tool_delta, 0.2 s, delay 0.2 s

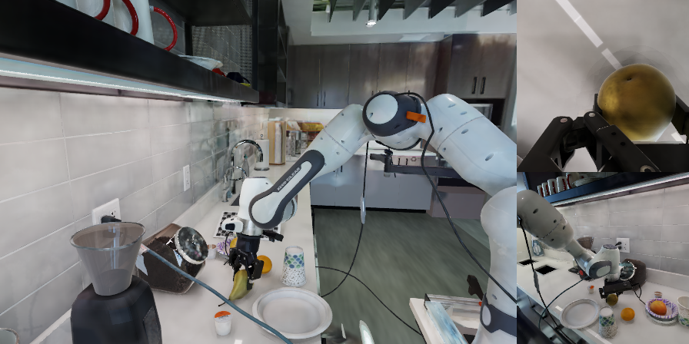R -51 547 894, -14 98 -12, 67 1 -74, 63. Camera 575, 0 20 98, 100 0 0

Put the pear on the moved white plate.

R499502485499501500460
